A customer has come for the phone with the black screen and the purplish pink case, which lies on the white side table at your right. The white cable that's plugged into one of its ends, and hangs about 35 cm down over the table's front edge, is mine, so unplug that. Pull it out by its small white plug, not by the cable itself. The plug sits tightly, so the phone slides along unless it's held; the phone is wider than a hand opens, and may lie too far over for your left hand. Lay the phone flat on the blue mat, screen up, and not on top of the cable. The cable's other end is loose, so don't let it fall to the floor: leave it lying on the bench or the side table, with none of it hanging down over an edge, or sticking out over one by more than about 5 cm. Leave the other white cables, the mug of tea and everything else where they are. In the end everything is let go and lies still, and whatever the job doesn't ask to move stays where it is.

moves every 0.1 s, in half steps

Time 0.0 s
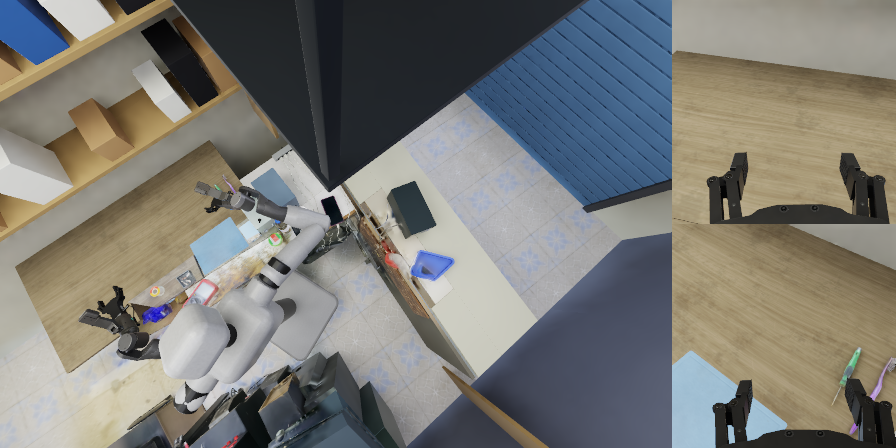C576 R355774346420556522526500597073e481766315 L261775245427525563565499576073e365802167

R523498503
R545496506500502503500
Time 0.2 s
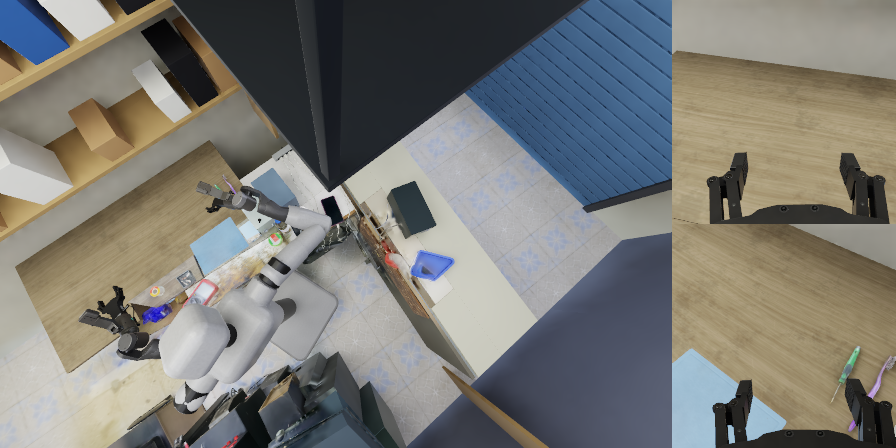C576 R358774346419555522526500597073e483767313 L261775245427525563565499576073e365802167

R579492509497506506500
R602492510496506507500e580500422
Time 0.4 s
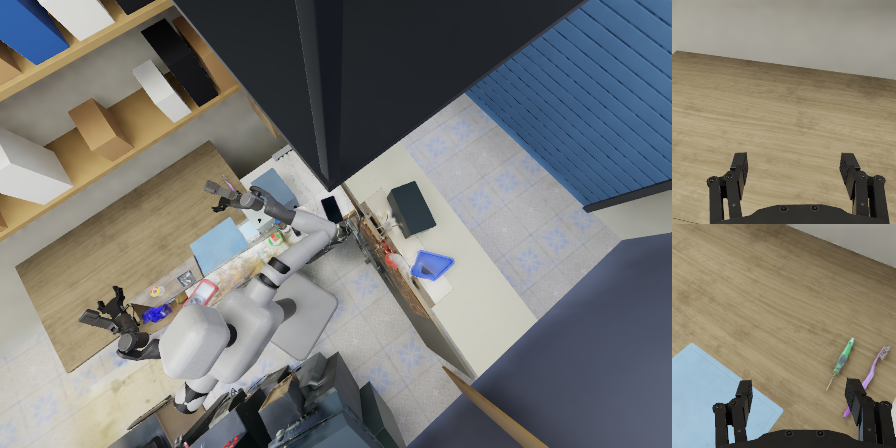C576 R366773346418553522527502596073e489768307 L261775245427525563565499576073e365802167

R612490514499508507494e583488410
R614496514499508504494
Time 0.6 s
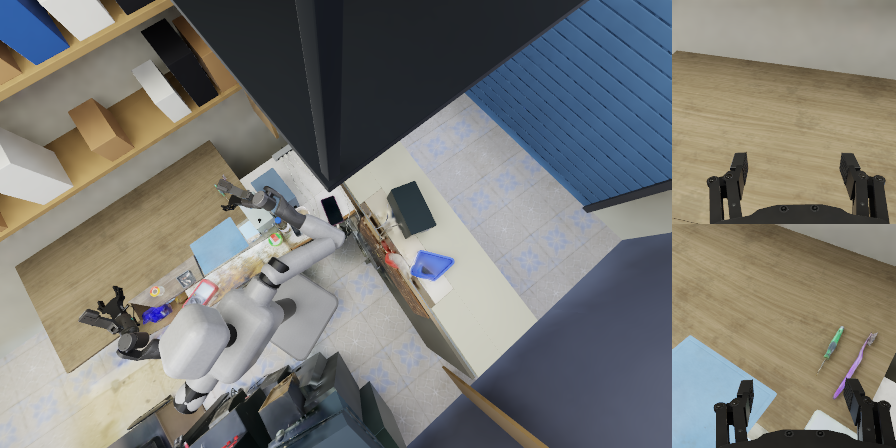C576 R377772347417551523529504596069e497767297 L261775245427525563565499576073e365802167

R614494511499508504494
R614494511500510506500
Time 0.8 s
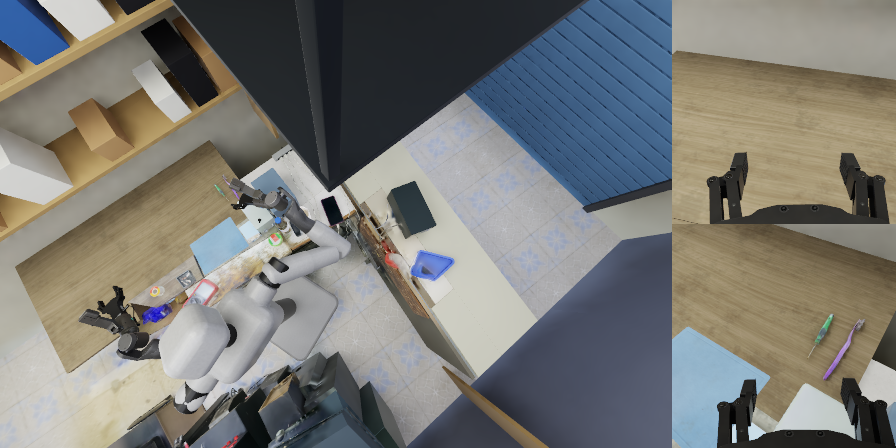C576 R389771348417550525531505595066e502767287 L261775245427525563565499576073e365802167

R614496506500512506495e549480390
R615498503500512506500e541474390
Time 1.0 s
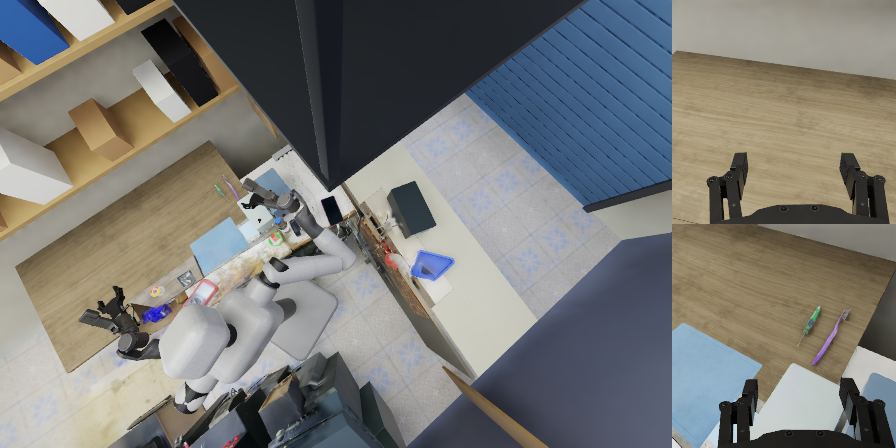C576 R400770348416547527534506594063e507766276 L261775245427525563565499576073e365802167

R615504497499512504495
R615506497499514504500
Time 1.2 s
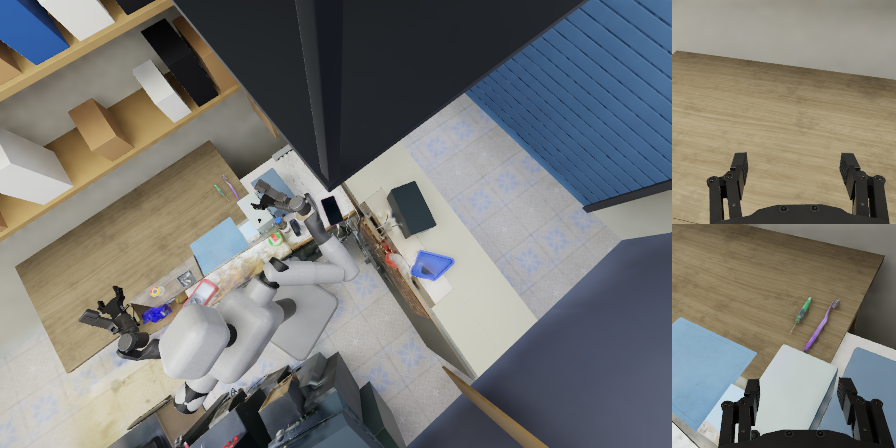C576 R411770348416546530537507593061e509764265 L261775245427525563565499576073e365802167

R615510494500516503500
R613514490501516504500
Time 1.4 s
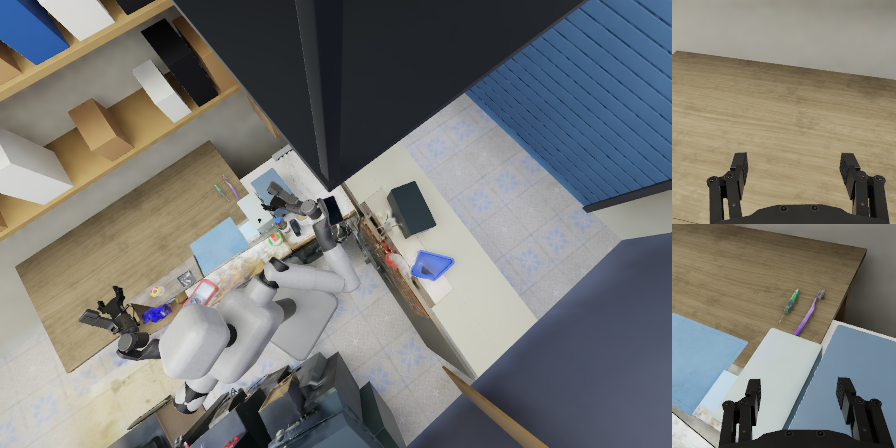C576 R423771347417544535542507591060e509762254 L261775245427525563565499576073e365802167

R612520486501518504495
R612524483501520504495
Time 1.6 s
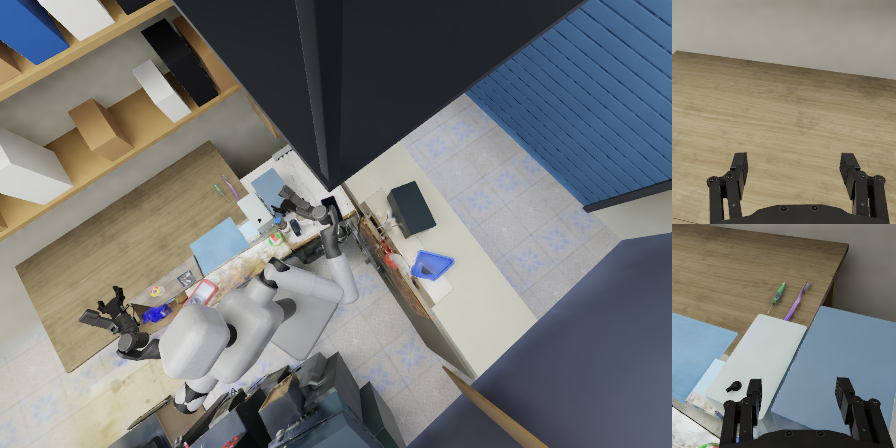C576 R434773345419542540547507588057e507761243 L261775245427525563565499576073e365802167

R608530479503520503494
R608534476503522503500
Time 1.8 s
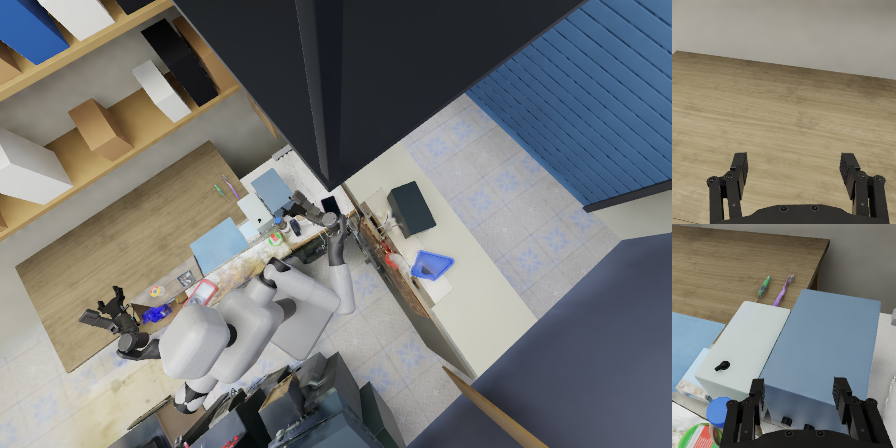C576 R445776343421541546553506585053e504761234 L261775245427525563565499576073e365802167

R602542473503522503495
R599548473503522503500
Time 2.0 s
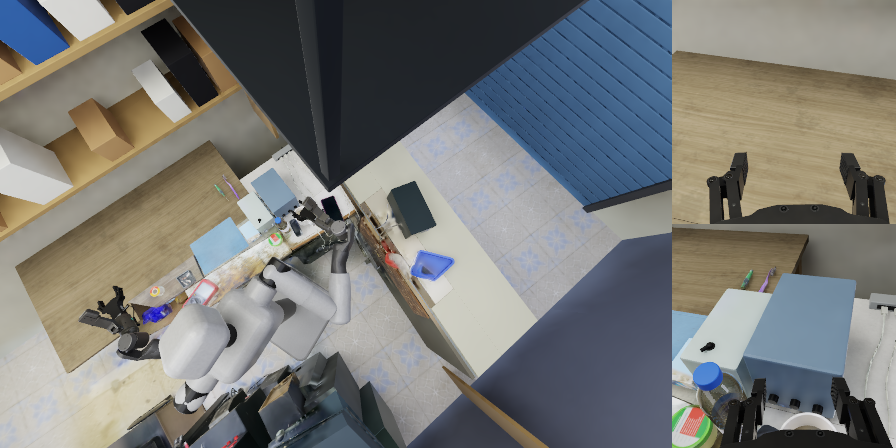C576 R455780340425539553559505581051e500760226 L261775245427525563565499576073e365802167

R594556470503524503495e463482436
R591560470504524504500e465480444
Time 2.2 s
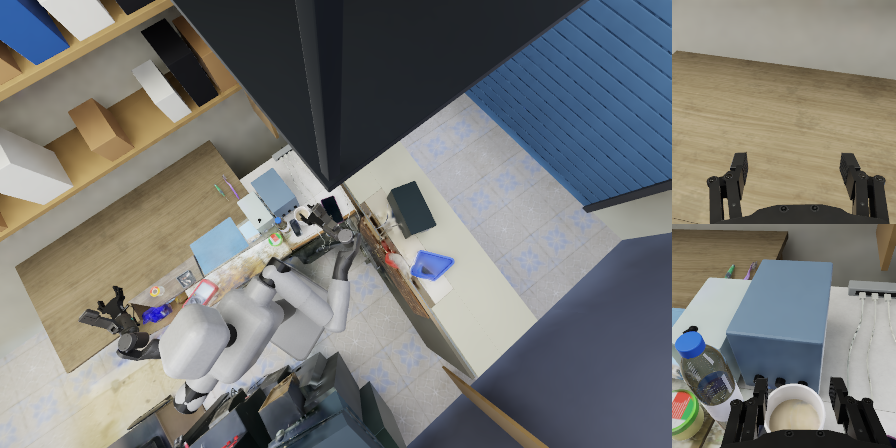C576 R464786337429537560565504576048e496758220 L261775245427525563565499576073e365802167

R587570468503524503495
R582576470504526501500
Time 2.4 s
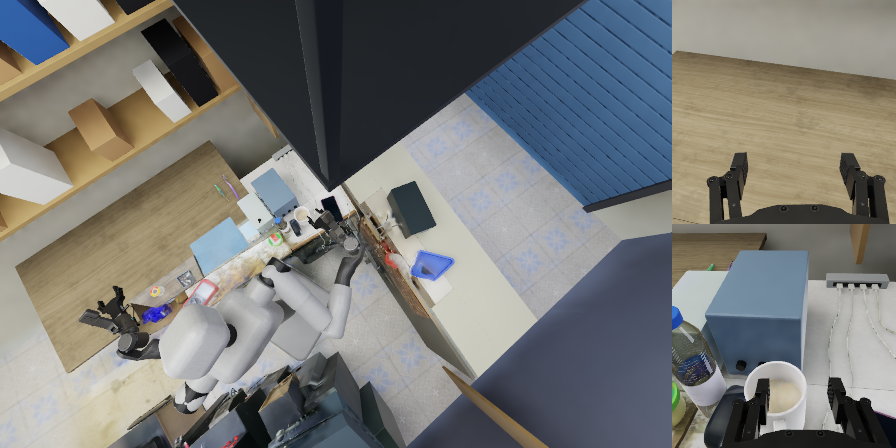C576 R473792335434533567572502570045e496752216 L261775245427525563565499576073e365802167

R580588467501526501495
R574592467501524501500e501484496
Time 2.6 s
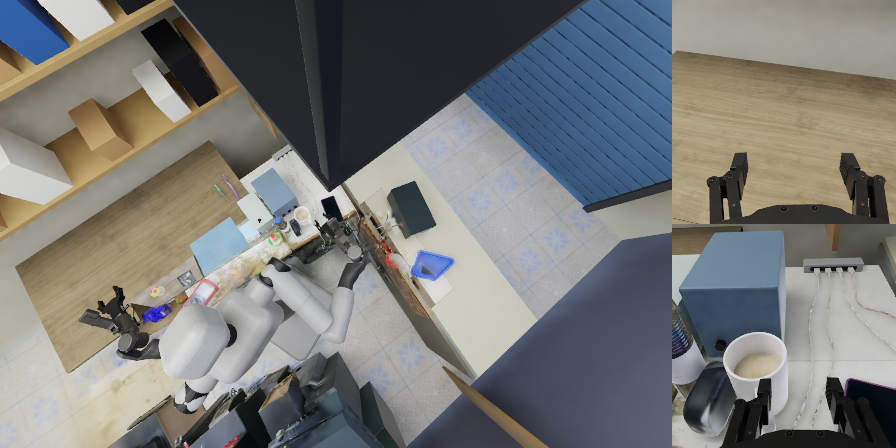C576 R480800332440532573577501563042e497747215 L261775245427525563565499576073e365802167

R571592473503524503495
R568594475504524504500
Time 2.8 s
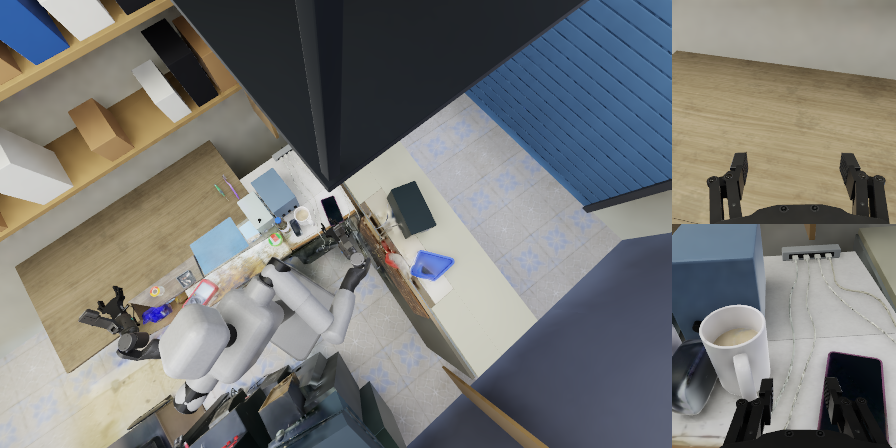C576 R488809329446530578582501557040e496748215 L261775245427525563565499576073e365802167

R562596478506524503495
R560598481507524501500e497544517
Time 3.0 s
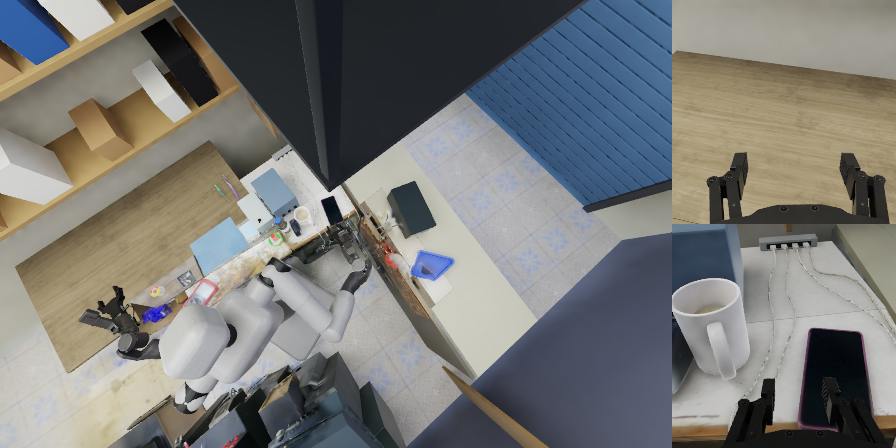C576 R494819328453527584587500549037e495753216 L261775245427525563565499576073e365802167

R550584485506520503500
R538572488503516503500
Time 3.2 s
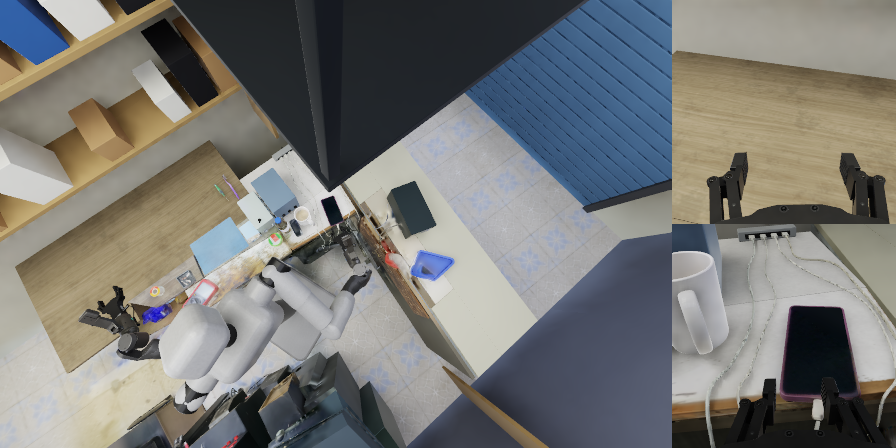C576 R499827326458525587590499543036e495757218 L261775245427525563565499576073e365802167

R528550492503512503500e511516523
R518538493501508501500e521500524
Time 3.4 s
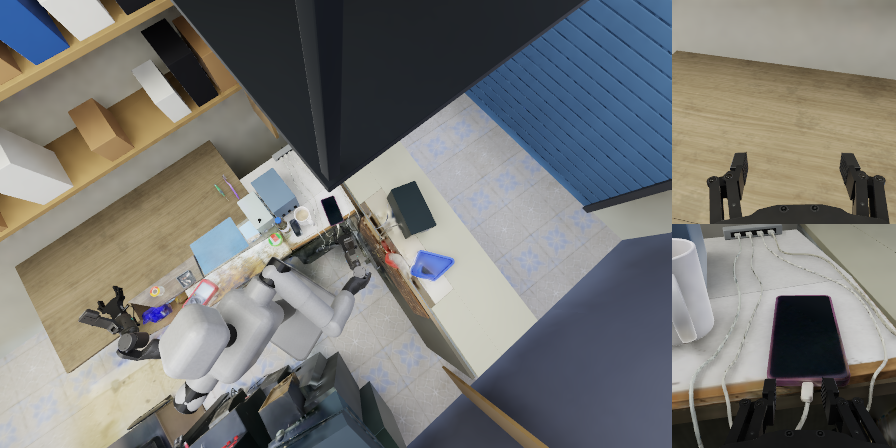C576 R502831326462523589592500540036e496759220 L261775245427525563565499576073e365802167

R509524494
R503510497
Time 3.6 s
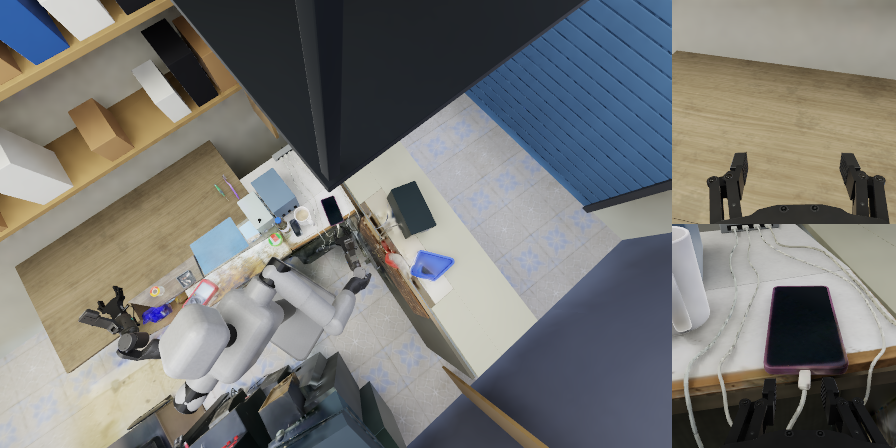C576 R502833325462524589592500539036e497759221 L261775245427525563565499576073e365802167

hold
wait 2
R500508508500506500495
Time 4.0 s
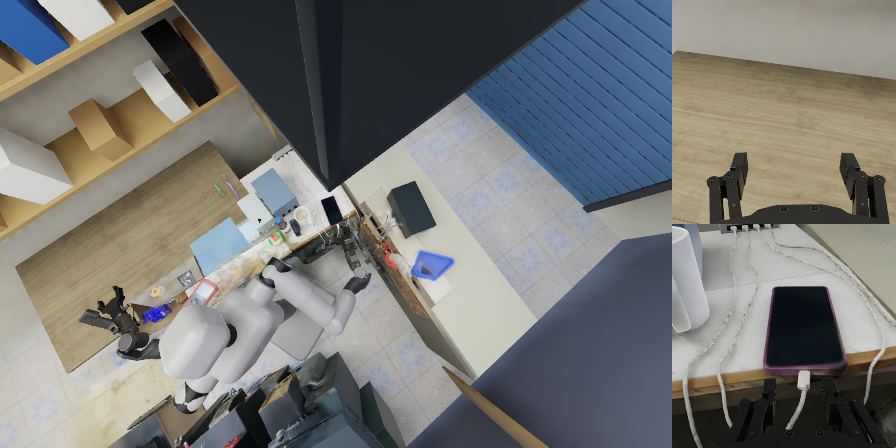C576 R503833325463524590593499538035e497759221 L261775245427525563565499576073e365802167

R498516518499510499495
R491520523497508500495e517494520
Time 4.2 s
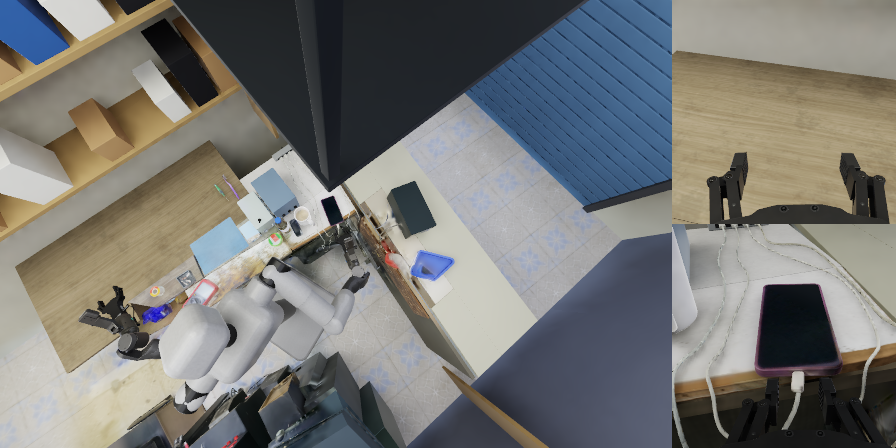C576 R503835328467525591594499534031e498759222 L261775245427525563565499576073e365802167

R493520521499508501500e524490524
R490518515497502500495
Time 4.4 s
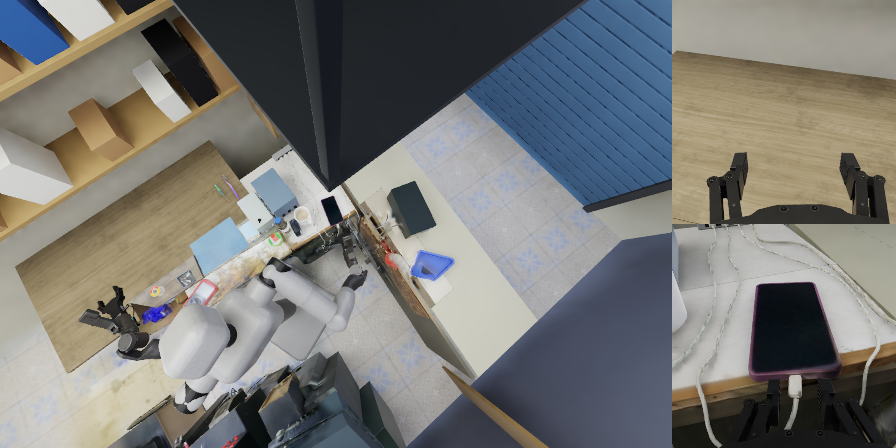C576 R502837330469525592595499532029e500759225 L261775245427525563565499576073e365802167

R491516511497502500500
R496510513500502500495
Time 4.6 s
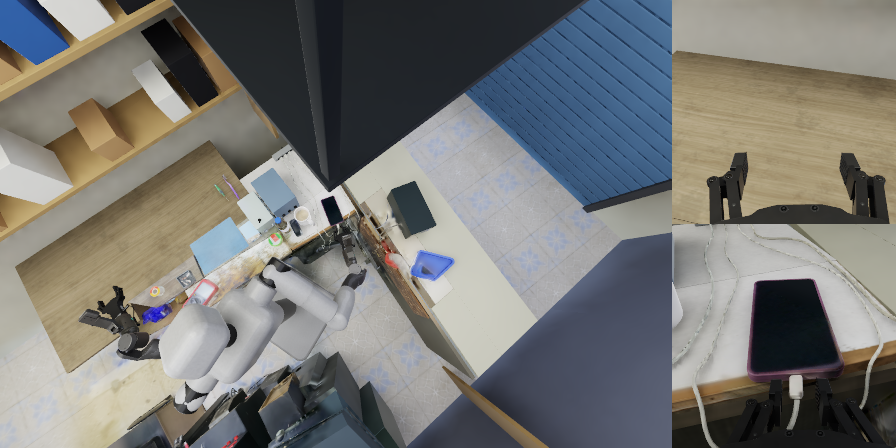C576 R502838331470526592595499531026e500759226 L261775245427525563565499576073e365802167

R494508508e520490523
R496506504500500500475e521486521
